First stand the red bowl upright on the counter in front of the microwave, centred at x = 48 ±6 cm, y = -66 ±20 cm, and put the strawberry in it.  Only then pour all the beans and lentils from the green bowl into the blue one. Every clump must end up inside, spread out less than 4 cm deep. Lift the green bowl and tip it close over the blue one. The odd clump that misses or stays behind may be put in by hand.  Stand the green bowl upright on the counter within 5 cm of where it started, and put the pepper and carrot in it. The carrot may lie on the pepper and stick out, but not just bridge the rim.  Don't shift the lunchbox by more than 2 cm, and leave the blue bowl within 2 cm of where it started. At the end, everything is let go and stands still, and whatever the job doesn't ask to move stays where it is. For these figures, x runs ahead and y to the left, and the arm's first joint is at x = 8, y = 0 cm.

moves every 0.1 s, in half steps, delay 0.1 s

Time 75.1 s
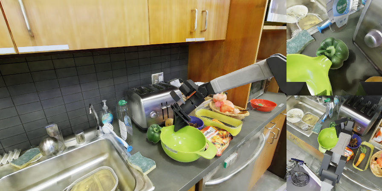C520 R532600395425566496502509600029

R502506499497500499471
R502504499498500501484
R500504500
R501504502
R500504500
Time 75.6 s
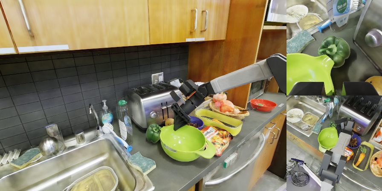C520 R532600394425566495502509600004

R503496498
R507486493
R502480480500496500496
R497474469500492500496
R485474450500486500496
R473474434500480500496
R465474425500476500496
R462474425501474502496
R467480436499476503496
R471488450500480504496
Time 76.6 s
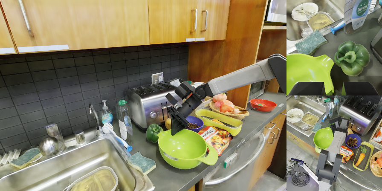C520 R526600382427567487491510599004

R481496470500486504496
R487504482500490504496
R491504489500492504496
R492504491500492504496
R492504491500492504496
R492504491500492504496
R492504491500492504496
R492504491500492504496
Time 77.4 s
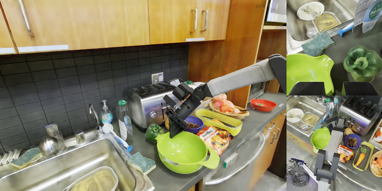C520 R524600380428567485488510599004

R493504493499494503496
R493504493499494503496
R496506493
R497506495
R499506498
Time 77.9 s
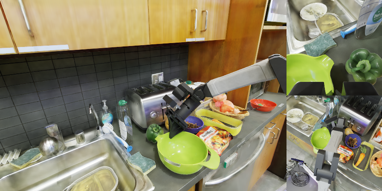C520 R523599379427566482484509598004

R500506500
R501506502
R501504502
R501504502
R502504503
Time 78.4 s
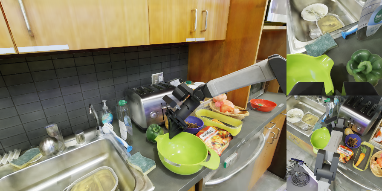C520 R523600378427565482484509598004

R502504503
R501504502
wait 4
R501502502500502500526
R501502502500502500526
R501502502500502500522
hold
R501496502
R503496501
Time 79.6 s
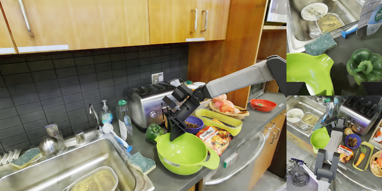C520 R523600379427566482484509598030

R503496501
R503494501
R501492502
R501492502
R499490503
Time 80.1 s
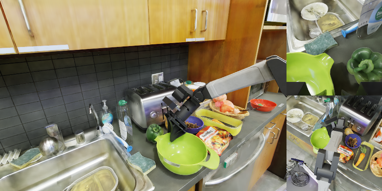C520 R523601378427566482484510598030

R499490503
R499490503
R499490503
R499490503
R499490503
R499490503
R499490503
R499490503
R499492503
R500478504
R499466506
R498444508
R499424510
R501412516
R506412520500498500500
R511438540501492502520
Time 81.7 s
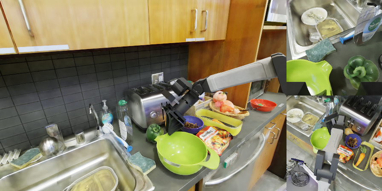C520 R521589381425564483484507598030

R520470561501488502520
R525506577499484503527
R524544579494482499514
R523572554490480495516
R518574529487480491506
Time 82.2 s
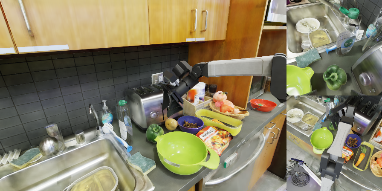C520 R522578399420559488482496598069

R514560500486482492505
R507544489488484496500
R505538482486488497500
R503540486489490498500
R502538489489492498500
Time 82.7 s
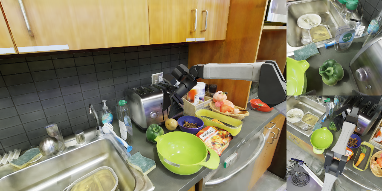C520 R523580400422560483477498597074

R504538491489492498500
R503538493489494498500
R505532497491496496500
R504516500
R502498503
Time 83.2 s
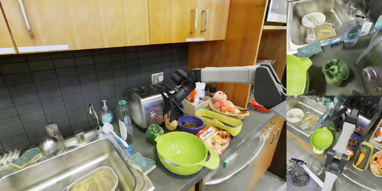C520 R523587398424561476473504596074

R499486506
R498486504
R498490504
R499492503
R499494503
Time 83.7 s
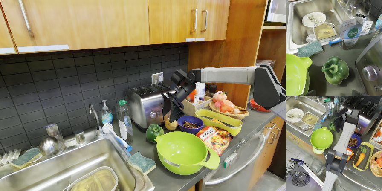C520 R523586398424560477473504596074

R499494503
R499494503
R499494503
R498494501
R493506500502502499500
R486516500503506498500
R472538497504510495500
R459562495504514491500
R457574492502516489500
R453580489504516491500
R463592490501512490500
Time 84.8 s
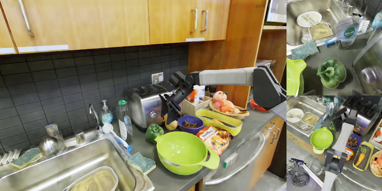C520 R518590398423561482478501598074

R475594494498510489500
R478576499499510491500
R479566497499508491500
R477558491499506491500
R475554487497504492500
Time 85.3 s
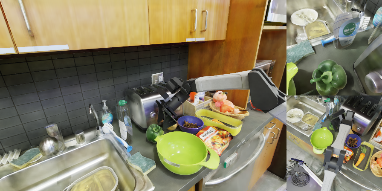C520 R515597399423562484481501598074

R478546488497504492500
R481536493498504494500
R487528494501504494500
R490526495501504494500
R491528494500504493500
